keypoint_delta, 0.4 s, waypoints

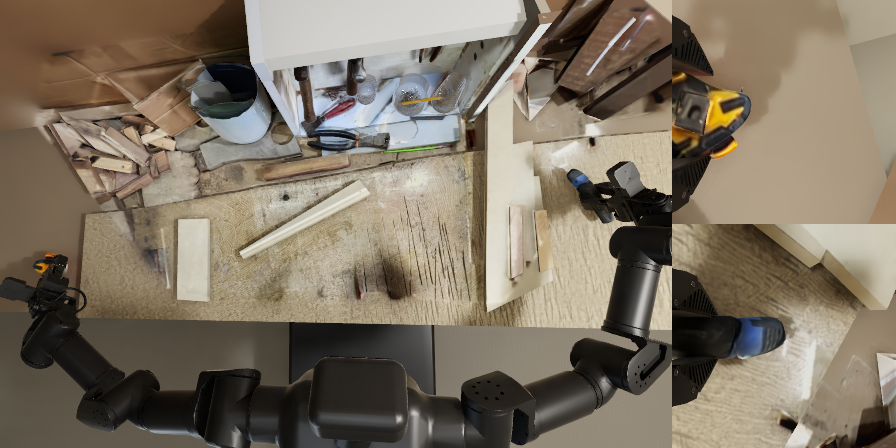R 616 1146 203, -11 94 33, 82 -10 57, 36. L -947 1177 -4, -59 72 37, 53 0 85, 70. Camera 1201, -7 99 11, 100 7 0

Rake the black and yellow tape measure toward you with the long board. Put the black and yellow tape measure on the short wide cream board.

R501469501530495524471502483 L499469502477497468520498538
